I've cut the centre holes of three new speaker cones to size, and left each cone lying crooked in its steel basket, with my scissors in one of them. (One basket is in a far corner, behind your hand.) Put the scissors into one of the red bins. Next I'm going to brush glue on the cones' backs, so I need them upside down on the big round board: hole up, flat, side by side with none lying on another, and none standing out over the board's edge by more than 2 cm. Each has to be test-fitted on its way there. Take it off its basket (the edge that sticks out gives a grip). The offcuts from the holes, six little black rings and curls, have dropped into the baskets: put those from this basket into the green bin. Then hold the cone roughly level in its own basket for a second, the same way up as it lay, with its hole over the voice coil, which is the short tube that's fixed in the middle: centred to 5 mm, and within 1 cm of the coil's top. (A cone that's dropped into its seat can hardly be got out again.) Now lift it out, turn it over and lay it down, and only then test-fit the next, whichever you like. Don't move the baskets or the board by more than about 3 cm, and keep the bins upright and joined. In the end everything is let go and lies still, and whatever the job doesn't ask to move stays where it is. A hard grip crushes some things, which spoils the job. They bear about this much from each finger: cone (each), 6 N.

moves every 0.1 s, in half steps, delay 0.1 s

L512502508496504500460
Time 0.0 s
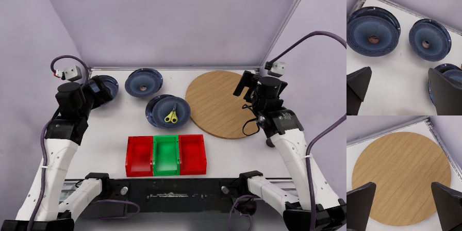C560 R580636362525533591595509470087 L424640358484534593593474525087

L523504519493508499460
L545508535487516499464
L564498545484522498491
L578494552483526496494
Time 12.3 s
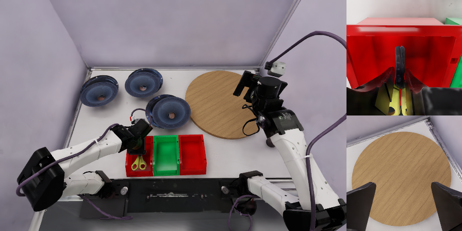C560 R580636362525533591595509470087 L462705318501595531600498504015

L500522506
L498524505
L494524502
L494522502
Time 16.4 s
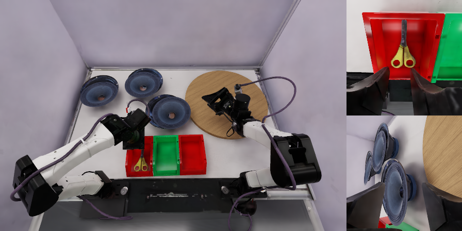C560 R540678375449530580550587500059 L461686318499595531600500504031

R455500456500468546500 L508476508506500493500
R461498453497470540500 L508476510506500493500
R465496452498472538500 L508476510506500493500
R472494453499474533500 L510478509506500493500
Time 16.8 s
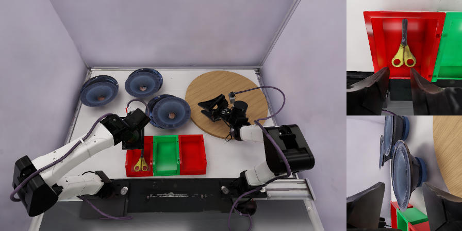C560 R534683367433523570530595498059 L461684318500595532600498504031

R474496454498474531500 L506486504
R479496455498476527500 L503496501
R480494458499478524500
R487488469501484519500
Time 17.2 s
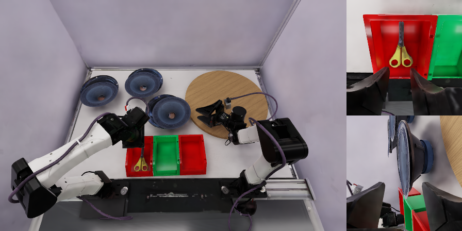C560 R531686361425519563520598495059 L462682319502594534600497504031

R489488474502486516500
R491490478504488514500
R491494478503488512500
R493496483501492508500
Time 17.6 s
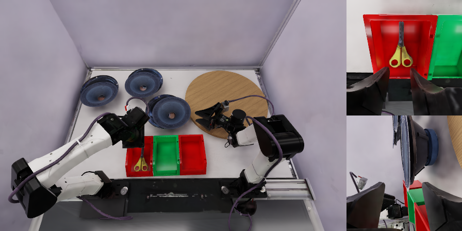C560 R530687358421515559515599494059 L462682319502594534600497504031

R494494485503492507500
R492496486503492507500
R492500486502492506500
R490504487502494506500
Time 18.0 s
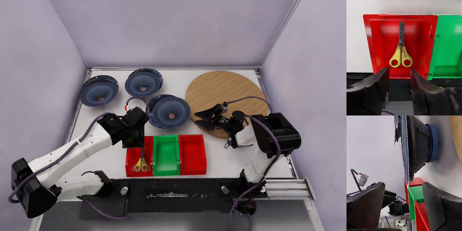C560 R529688357419514557512599493059 L462682319502594534600497504031

R492500490504494505500
R492498492504496505500
R492494492503496503500
R492490492505496502500
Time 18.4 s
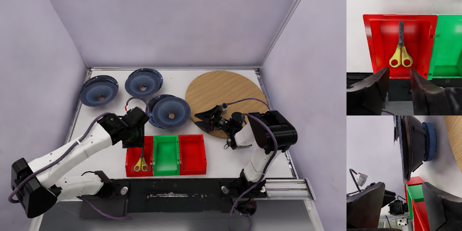C560 R529689357419514557511599492059 L462682319502594533600497504031

R494490492505496502500
R494490492505496502500
R494490492505496502500
R495492493
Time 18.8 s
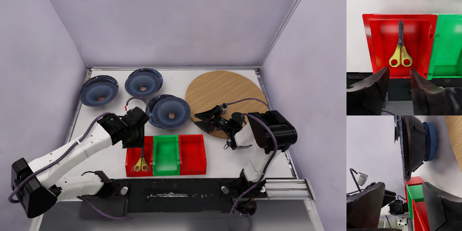C560 R529689357419513557511599493059 L462682319502594533600497504031

R496494495
R497496497
hold
hold
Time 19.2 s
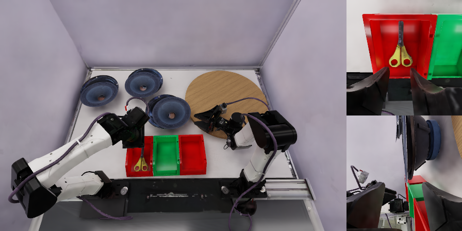C560 R528688356418511556510599495059 L462682319502594533600497504031

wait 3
R493500505500500500500
R485500511503498501500
R473500518505498502500
R468498527508500503500
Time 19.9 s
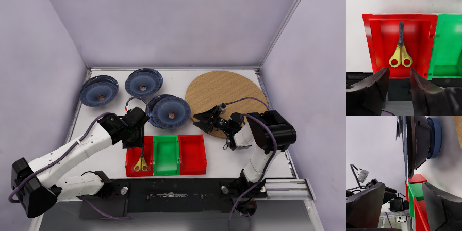C560 R526689355416512554510599495059 L462683319502594533600497504031

R475492532510502502500
R479488537510506502500
R486488538510508502500
R484492539507508501500
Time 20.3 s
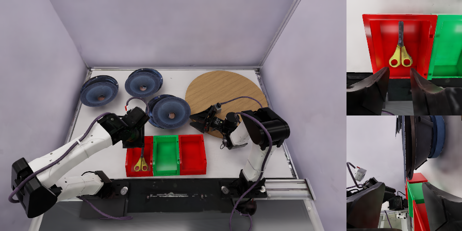C560 R522689356415510552509599497059 L462682319502594533600497504031

R490494532504508500500
R492494532504508500500
R492498532504508500500
R490500532504506500500
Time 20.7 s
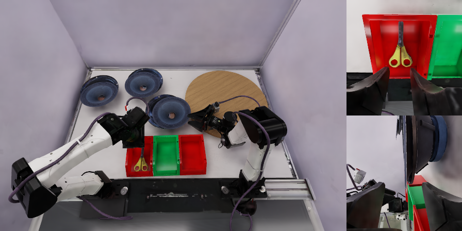C560 R520690358415510552509600497059 L462682319502594533600497504031

R492502532504506500500
R493500529504506500500
R496496528505508502500
R497494525505508502500
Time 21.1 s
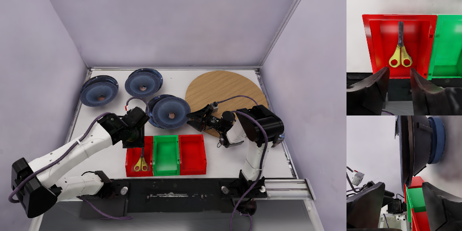C560 R519691358415510552510599496059 L462682319502594533600497504031

R499492524507508501500
R501490523507506501500
R501490523506506500500
R501492523504506500500
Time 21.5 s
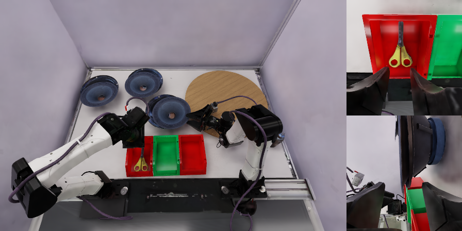C560 R519691359415509552509600497059 L462682319502594533600497504031

R500494522504506500500
R502498514
R500502506
hold
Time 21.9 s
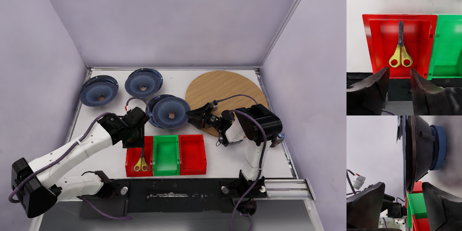C560 R519690361417508554509600498059 L462683319502594533600497504031

hold
hold
hold
R499500498500498500460
